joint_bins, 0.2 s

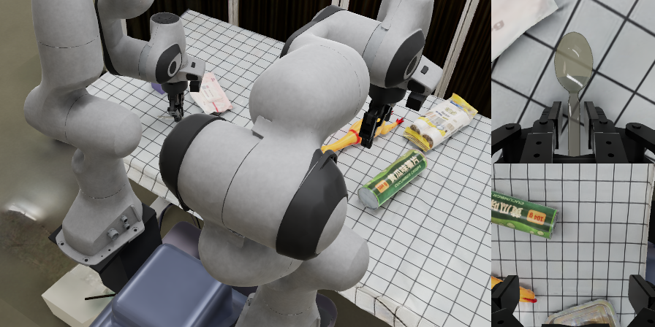R joints 1 -41 -1 -153 -1 113 45, 334 -251 308, 1 -1 -100, -100 -1 -1, 85. L joints 10 10 2 -160 -2 169 31, 364 331 20, 0 0 -100, -88 -47 0, 19. Camera -443 -448 1085, 54 36 -76, 56 -83 0

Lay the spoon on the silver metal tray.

128 128 128 128 128 128 128 255 128 128 128 128 128 128 128 0
